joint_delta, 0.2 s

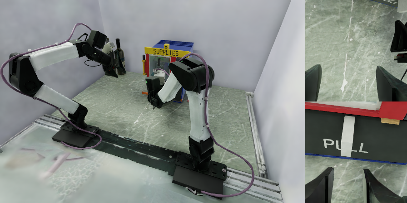R joints 55 106 44 46 49 7, 351 -26 114, 98 7 -18, 9 -99 9, 27. L joints -16 56 57 -40 5 -38, 266 193 239, 72 -29 -63, 10 -85 52, 56. Camera -447 -266 627, 77 29 -58, 35 -94 0

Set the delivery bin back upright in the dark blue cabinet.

R527426413618472336501 L500500500500500500501
